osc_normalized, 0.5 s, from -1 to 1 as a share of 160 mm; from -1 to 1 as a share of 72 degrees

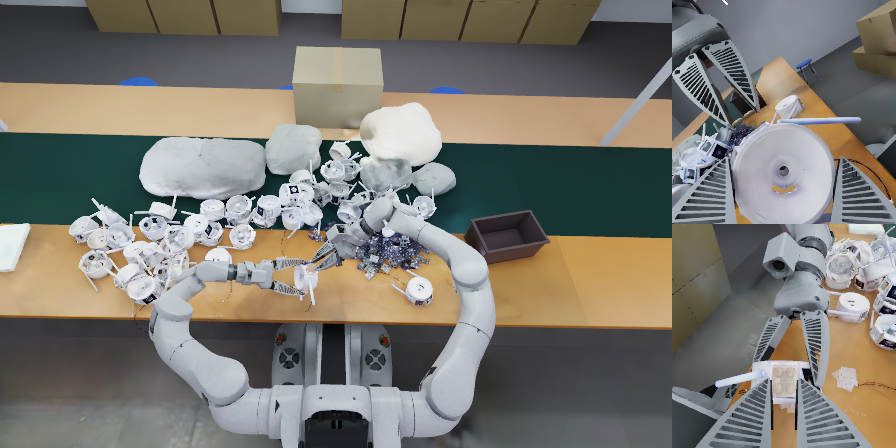R 501 70 213, -22 67 -71, 95 32 1, 25. L 482 119 146, 9 -95 -30, -87 7 -49, 109. Camera -92 16 1373, 55 -1 -83, 1 -100 2

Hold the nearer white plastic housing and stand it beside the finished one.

[-0.004, 0.024, -0.045, 0.000, 0.000, 0.000, 0.69, 0.000, 0.000, 0.000, 0.000, 0.000, 0.000, -0.13]
